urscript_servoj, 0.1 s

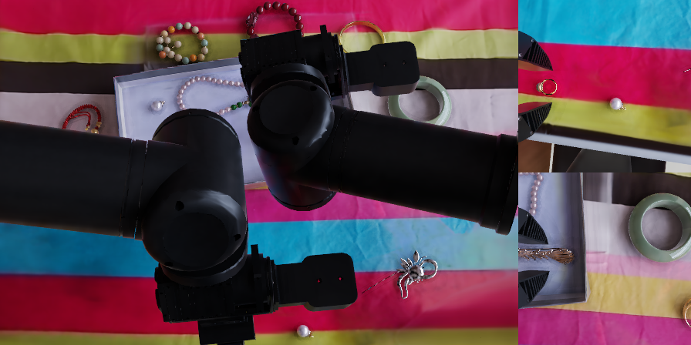R joints -70 -11 92 -80 -161 -66 -78, 487 -60 25, 7 -16 -99, -99 -11 -6, 29. L joints -87 22 -105 -115 115 75 38, 257 45 37, 1 0 -100, -100 -9 0, 34. Camera 145 7 851, 34 0 -94, -1 -100 -1
servoj([-1.2170, -0.1927, 1.6092, -1.4045, -2.8037, -1.1555, -1.3556]) # right
rq_move(178) # right
servoj([-1.5209, 0.3904, -1.8317, -2.0033, 1.9988, 1.3011, 0.6649]) # left
rq_move(162) # left

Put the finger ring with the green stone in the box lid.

servoj([-1.2580, -0.2081, 1.6154, -1.4513, -2.8007, -1.1798, -1.3945]) # right
rq_move(177) # right
servoj([-1.5496, 0.3838, -1.8631, -2.0114, 1.9936, 1.2679, 0.6392]) # left
rq_move(164) # left
